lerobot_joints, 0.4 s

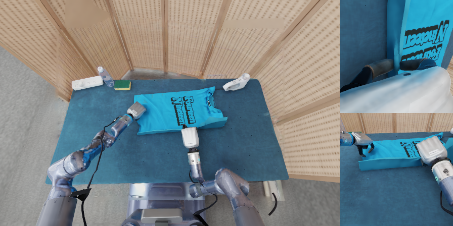R joints 58 -123 -10 -64 -36 102 -53, 427 -121 71, 54 4 -84, 83 15 54, 7, tips 15 97 116, 1 107 146, -5 80 82, -21 79 76, -36 78 70. L joints -66 -103 9 -35 68 31 5, 540 183 10, 1 0 -100, 88 -48 1, 28, tips -10 92 125, 5 118 150, 12 75 84, 26 81 77, 40 82 66. Camera 227 -18 859, 37 0 -93, 2 -100 1
{"right_j1.pos": 57.6, "right_j2.pos": -122.9, "right_j3.pos": -9.8, "right_j4.pos": -63.8, "right_j5.pos": -36.4, "right_j6.pos": 101.8, "right_j7.pos": -52.6, "right_grip.pos": 7, "right_thumb_x.pos": 14.7, "right_thumb_y.pos": 97.1, "right_thumb_z.pos": 115.9, "right_index_x.pos": 1.4, "right_index_y.pos": 107.1, "right_index_z.pos": 146.0, "right_middle_x.pos": -5.5, "right_middle_y.pos": 79.8, "right_middle_z.pos": 82.3, "right_ring_x.pos": -21.3, "right_ring_y.pos": 78.5, "right_ring_z.pos": 76.1, "right_little_x.pos": -36.0, "right_little_y.pos": 78.3, "right_little_z.pos": 70.3, "left_j1.pos": -66.5, "left_j2.pos": -102.5, "left_j3.pos": 8.8, "left_j4.pos": -35.5, "left_j5.pos": 68.0, "left_j6.pos": 30.9, "left_j7.pos": 4.9, "left_grip.pos": 28, "left_thumb_x.pos": -10.3, "left_thumb_y.pos": 92.4, "left_thumb_z.pos": 125.2, "left_index_x.pos": 5.0, "left_index_y.pos": 118.4, "left_index_z.pos": 150.1, "left_middle_x.pos": 11.9, "left_middle_y.pos": 74.7, "left_middle_z.pos": 83.9, "left_ring_x.pos": 25.8, "left_ring_y.pos": 81.2, "left_ring_z.pos": 76.7, "left_little_x.pos": 40.4, "left_little_y.pos": 82.3, "left_little_z.pos": 66.2}

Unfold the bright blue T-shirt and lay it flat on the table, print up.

{"right_j1.pos": 54.0, "right_j2.pos": -124.0, "right_j3.pos": -9.7, "right_j4.pos": -64.3, "right_j5.pos": -40.3, "right_j6.pos": 103.2, "right_j7.pos": -54.7, "right_grip.pos": 0, "right_thumb_x.pos": 14.7, "right_thumb_y.pos": 96.9, "right_thumb_z.pos": 116.4, "right_index_x.pos": 1.4, "right_index_y.pos": 107.1, "right_index_z.pos": 146.0, "right_middle_x.pos": -5.4, "right_middle_y.pos": 79.8, "right_middle_z.pos": 82.2, "right_ring_x.pos": -21.3, "right_ring_y.pos": 78.5, "right_ring_z.pos": 76.1, "right_little_x.pos": -35.9, "right_little_y.pos": 78.4, "right_little_z.pos": 70.3, "left_j1.pos": -66.5, "left_j2.pos": -102.5, "left_j3.pos": 8.8, "left_j4.pos": -35.5, "left_j5.pos": 68.0, "left_j6.pos": 30.9, "left_j7.pos": 4.9, "left_grip.pos": 34, "left_thumb_x.pos": -10.4, "left_thumb_y.pos": 93.0, "left_thumb_z.pos": 124.3, "left_index_x.pos": 5.1, "left_index_y.pos": 118.2, "left_index_z.pos": 150.0, "left_middle_x.pos": 11.9, "left_middle_y.pos": 74.7, "left_middle_z.pos": 83.9, "left_ring_x.pos": 25.8, "left_ring_y.pos": 81.2, "left_ring_z.pos": 76.8, "left_little_x.pos": 40.4, "left_little_y.pos": 82.3, "left_little_z.pos": 66.2}
